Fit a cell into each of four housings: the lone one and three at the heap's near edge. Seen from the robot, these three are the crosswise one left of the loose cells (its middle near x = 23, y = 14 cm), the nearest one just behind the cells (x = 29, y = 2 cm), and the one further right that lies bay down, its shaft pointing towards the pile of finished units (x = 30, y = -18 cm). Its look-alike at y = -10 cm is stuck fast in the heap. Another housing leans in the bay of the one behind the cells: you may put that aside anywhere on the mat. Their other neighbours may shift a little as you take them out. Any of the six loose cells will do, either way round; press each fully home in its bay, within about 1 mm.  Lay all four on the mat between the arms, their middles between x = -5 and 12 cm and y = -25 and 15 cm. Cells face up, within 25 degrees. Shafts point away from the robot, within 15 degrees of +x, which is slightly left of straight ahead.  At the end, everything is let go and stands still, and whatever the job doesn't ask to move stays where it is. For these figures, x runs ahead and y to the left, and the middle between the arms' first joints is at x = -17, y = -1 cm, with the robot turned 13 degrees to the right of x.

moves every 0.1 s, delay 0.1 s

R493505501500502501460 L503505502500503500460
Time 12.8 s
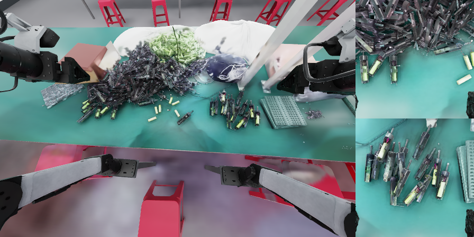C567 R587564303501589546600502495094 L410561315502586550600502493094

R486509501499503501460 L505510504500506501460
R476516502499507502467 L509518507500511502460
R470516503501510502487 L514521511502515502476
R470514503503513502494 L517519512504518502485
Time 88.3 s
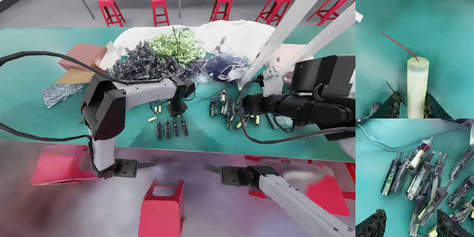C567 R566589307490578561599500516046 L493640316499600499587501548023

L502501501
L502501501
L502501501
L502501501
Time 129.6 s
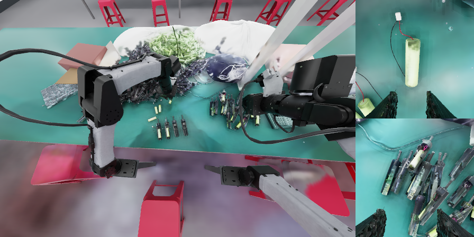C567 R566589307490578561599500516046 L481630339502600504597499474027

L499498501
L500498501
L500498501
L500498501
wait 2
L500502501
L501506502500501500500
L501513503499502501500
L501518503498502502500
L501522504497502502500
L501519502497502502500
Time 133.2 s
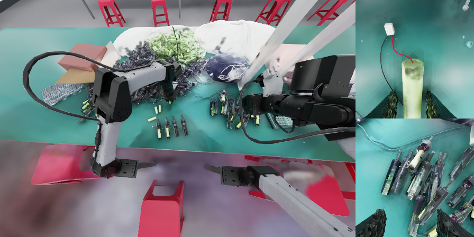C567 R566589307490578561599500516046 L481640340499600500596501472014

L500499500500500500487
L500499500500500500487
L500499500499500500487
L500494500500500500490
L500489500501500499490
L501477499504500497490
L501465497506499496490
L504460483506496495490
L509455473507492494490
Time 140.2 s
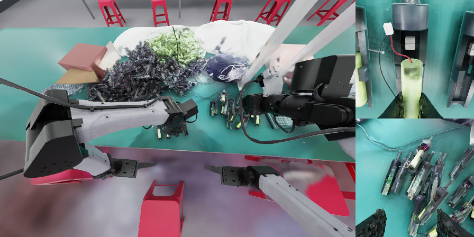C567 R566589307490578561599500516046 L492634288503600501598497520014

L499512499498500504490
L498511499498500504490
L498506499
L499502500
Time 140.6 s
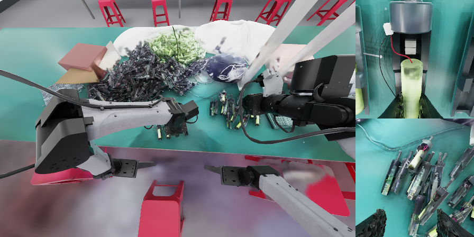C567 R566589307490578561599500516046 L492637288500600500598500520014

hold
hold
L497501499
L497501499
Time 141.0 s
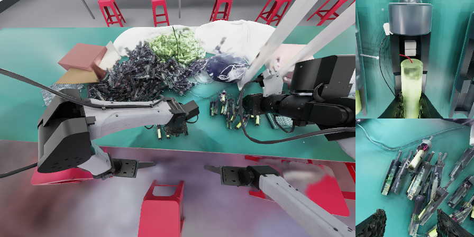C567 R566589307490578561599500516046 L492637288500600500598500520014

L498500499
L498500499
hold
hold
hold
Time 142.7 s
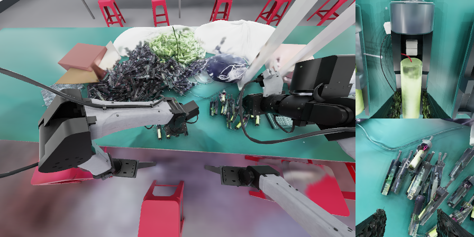C567 R566589307490578561599500516046 L492637288499600499598501520023

L498490508502500497500
L497485513503500495500
L497484514504500495500
L498483516504500495500
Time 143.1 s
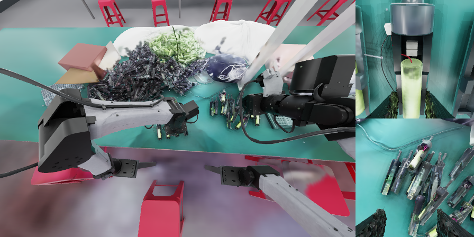C567 R566589307490578561599500516046 L492636289500600500598500521026

L498486513503501496500
L499490509503501497500
L500490507503501497500
L501490507503501497500
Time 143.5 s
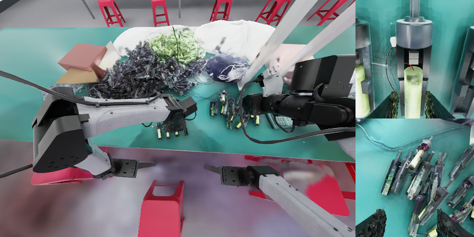C567 R566589307490578561599500516046 L491635291501600500598499521026

L501490506502501497500
L501490506502501497500
L501491506502501497500
L501493504
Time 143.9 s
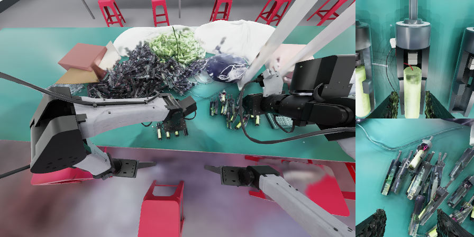C567 R566589307490578561599500516046 L491633292503600501598497520026

L501497502
hold
hold
hold
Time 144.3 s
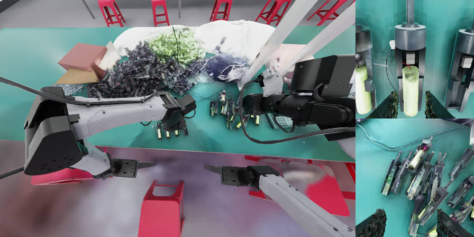C567 R566589307490578561599500516046 L491632292504600502598496519026

L501501501500500500483
L501501501500500500483
L501501501500500500491
hold
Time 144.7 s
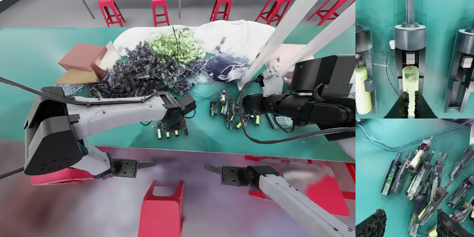C567 R566589307490578561599500516046 L491632292504600502598496519008

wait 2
L501503501
L501506500499500501500
L500511500498500502500
L499517500497500504500
L498520499497500505500
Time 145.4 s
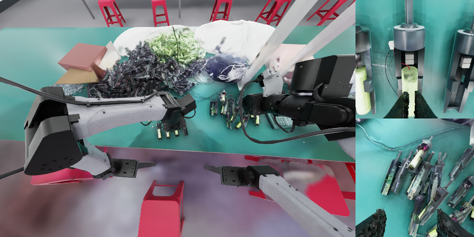C567 R566589307490578561599500516046 L491632292504600502598496519008

L497522499496500506500
L492525494495500507500
L486531490494500509500
L477542484491500513500
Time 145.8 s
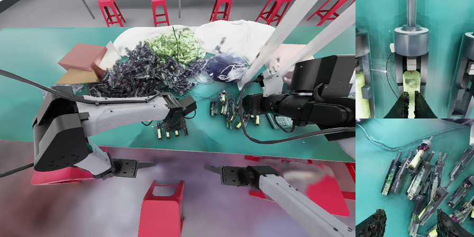C567 R566589307490578561599500516046 L491635292502600501598498519008

L470550479489500516500
L467554477489500517500
L463560474487500519500
L464558475488500518500
L461561473487500519500
L461559473487500519500
L461559472487500519500
L461559472487500519500
L461558472487500519500
L461558472487500519500
L461558472487500519500
L461558472487500519500
L461558472487500519500
L461558472487499519500
L461558472487500519500
L461558472487500519500
L461557472487500519500
L461557472487499519500
L500500500500500500500
hold
L500503500
L500503500
L501499500500500500500
L500495500500500500500
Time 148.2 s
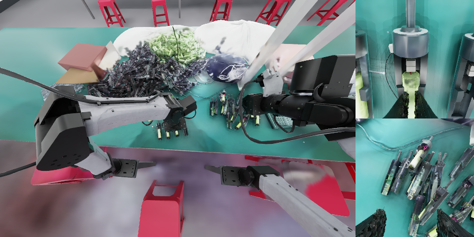C567 R566589307490578561599500516046 L491635292501600501598498519008

L497488501502502498520
L495480502504505496520
L488479504505511496511
L480483505505517498500
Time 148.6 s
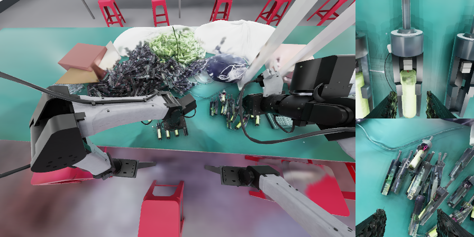C567 R566589307490578561599500516046 L491632293504600503598495517028

L473493505504522502500
L471500506504525504500
L471501507504527505500
L471500508505528504500
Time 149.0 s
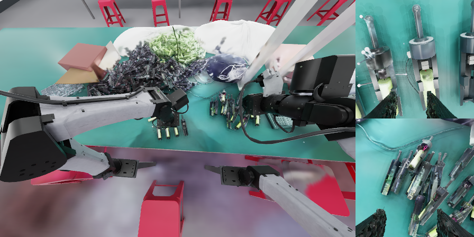C567 R566589307490578561599500516046 L483628296506600504600494495028

L472498510506529504500
L471498510507529504500
L472499510507529504500
L471499510507529505500
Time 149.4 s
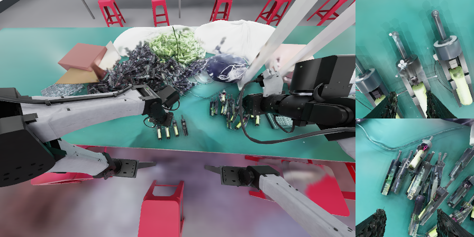C567 R566589307490578561599500516046 L476628298506600506596496473028

L472499510507530505500
L472499511507530504500
L472499510507530504500
L472500510506530504500
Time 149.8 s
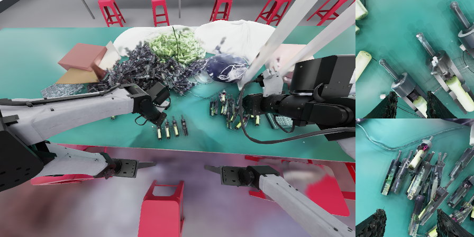C567 R566589307490578561599500516046 L467627302506599509584500446028

L474500510506530504500
L474500510506530504500
L483500506505522504500
L485500505505521503500
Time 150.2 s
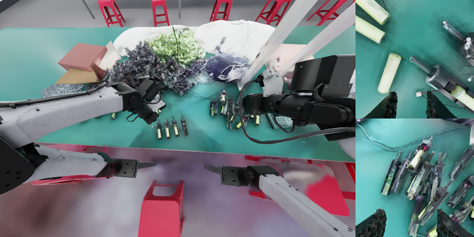C567 R566589307490578561599500516046 L459626305506599512568505427028

L486500504505520503500
L483501504504518503500
L488501503503514502500
L491503502502512502500
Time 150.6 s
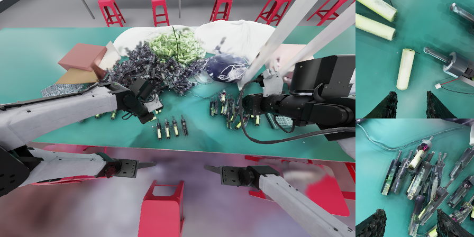C567 R566589307490578561599500516046 L455626307506599514557508418028

L492505501501511502500
L491505501501510502500
L491506501501510502500
L493508499500508502500
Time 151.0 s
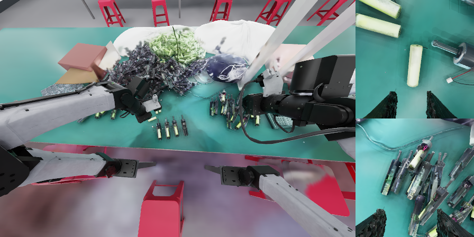C567 R566589307490578561599500516046 L452626308506599514547510412028

L495510498498506502500
L497508498498504501500
L498508498
L499508497
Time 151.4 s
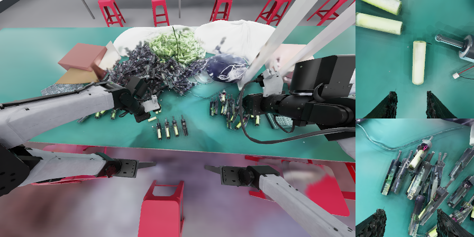C567 R566589307490578561599500516046 L451627309506599514543511410028

L500508497
L500508497
L500508496
L500508496
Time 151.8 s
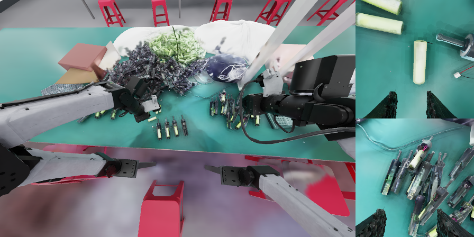C567 R566589307490578561599500516046 L451627309506599515542511410028

L500507496
L500505497
L501502498
hold
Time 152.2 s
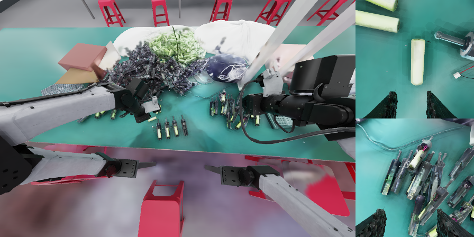C567 R566589307490578561599500516046 L451628308505599513542510410028

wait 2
L502504500498500501500
L502509500497500501500
L504515501495500503500
L505516503495500503500
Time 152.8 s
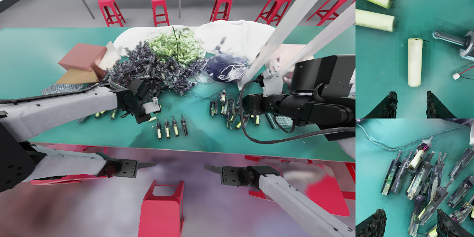C567 R566589307490578561599500516046 L450632307503600509542507409028

L506514505495500503500
L506505508
L507500510500499500500
L507499509
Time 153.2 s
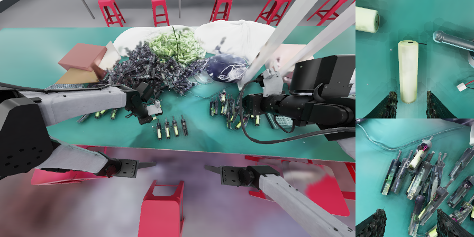C567 R566589307490578561599500516046 L450637307500600503542502409028

L506502508500499500500
L506504507499499501500
L506502507
L506501507499499501500
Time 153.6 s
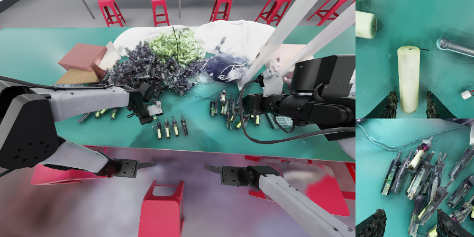C567 R566589307490578561599500516046 L450640307499600500542501409028

L506500507
L505500506
L504500504
L504500503
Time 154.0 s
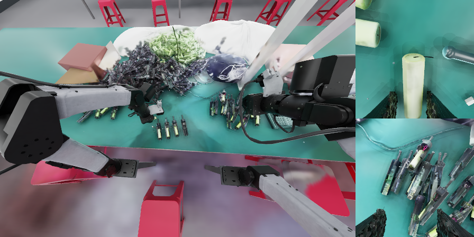C567 R566589307490578561599500516046 L451640308499600500542500409028

L504500503
L503500502
L503500501
L503500501
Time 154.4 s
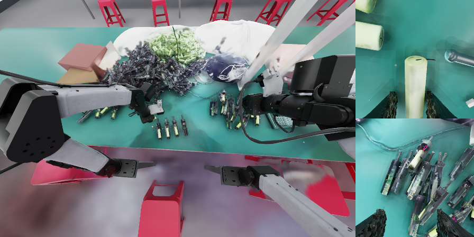C567 R566589307490578561599500516046 L451640309499600500542500409028

L502500501
hold
hold
hold
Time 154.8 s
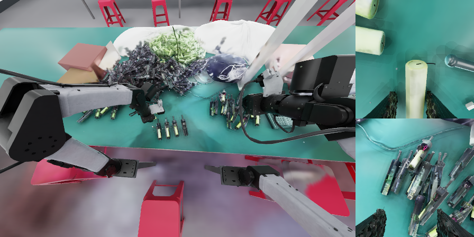C567 R566589307490578561599500516046 L452640309498600500543501410028

L500500499500500500472
L500500499500500500472
L499500499500500500487
L499500499499500500487
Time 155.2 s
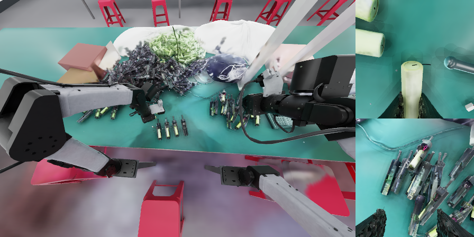C567 R566589307490578561599500516046 L452640309499600500543501410013

L499500499499500500487
L499495499501500499490
L499489499503500498490
L501477499507499496490
L502464499511499494490
L510461497512493493490
L518464495510487493490
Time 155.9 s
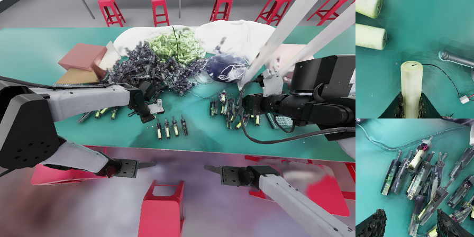C567 R566589307490578561599500516046 L453634309503600507544505410013

L525479488504480495490
L528488485500475497490
L530488486499471497490
L531488490498468497490
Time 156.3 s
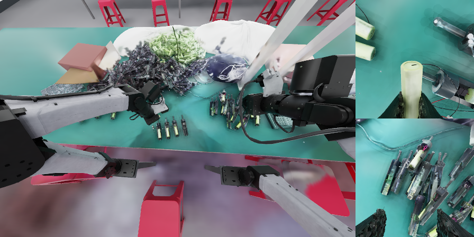C567 R566589307490578561599500516046 L464631304506599510558504419013

L530490492498467498490
L529492491497466498490
L529492489497466499490
L529492489497466499490
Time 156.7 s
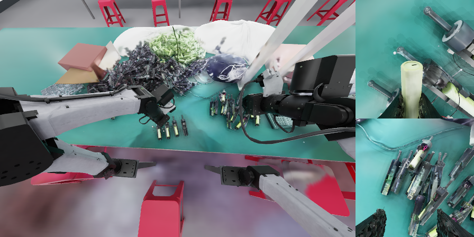C567 R566589307490578561599500516046 L475630300506599508579500438013

L530492490497466498490
L529492490497466498490
L529492489497467498490
L530491489497467498490
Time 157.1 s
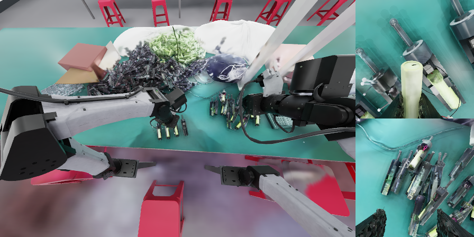C567 R566589307490578561599500516046 L486630297507600507592497460013

L531491488496467498490
L529492489496468499490
L518493492497475499490
L514494492497478500490
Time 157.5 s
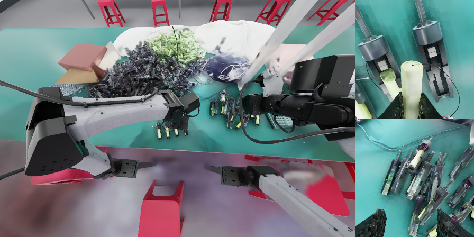C567 R566589307490578561599500516046 L497629293508600506599493487013

L512494493497480500490
L515494494497481500490
L511495495498486500490
L505498496497489501490
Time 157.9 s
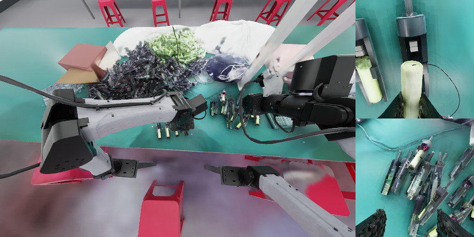C567 R566589307490578561599500516046 L503629291508600505600492505013

L501501497497492503490
L501503498498493503490
L502503498498495503490
L500500498499496502490
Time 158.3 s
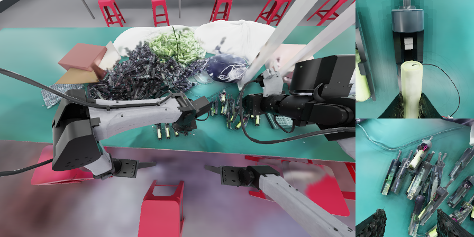C567 R566589307490578561599500516046 L504631290506600503599493514013

L500499499499498502490
L499500500499498502490
L499500500499499503490
L498499500
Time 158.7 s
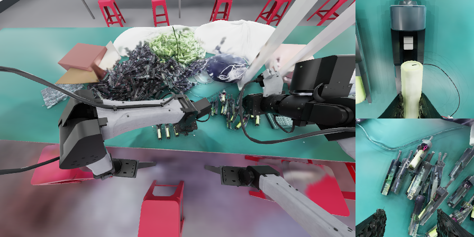C567 R566589307490578561599500516046 L505633290505600502599495516013

L498496500
L497494500
L497494500
L497494499
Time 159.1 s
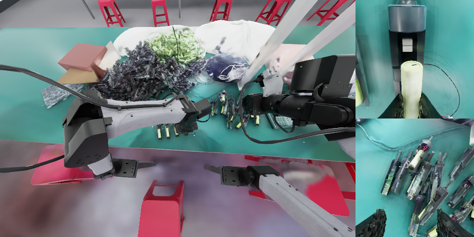C567 R566589307490578561599500516046 L505634290504600502599496516013

L497494500
L497496500
L498497500
L499498500
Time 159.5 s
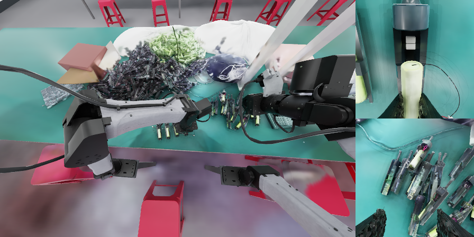C567 R566589307490578561599500516046 L504633290502600501599498516013

L500498501
L501498501
L501498501
L501498501
L501498500
L501498500
L501498500
L501498500
L501498500
L501500501
L501501501
L502504502500500500490
L502507502499500501490
L502509502
L501511501
L499514501498500503490
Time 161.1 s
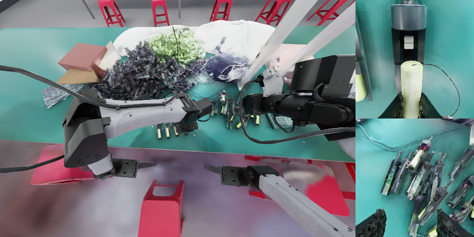C567 R566589307490578561599500516046 L505633290503600502599497516013

L499515501498500503490
L499514501498500503490
L498513500499500503490
L498511500
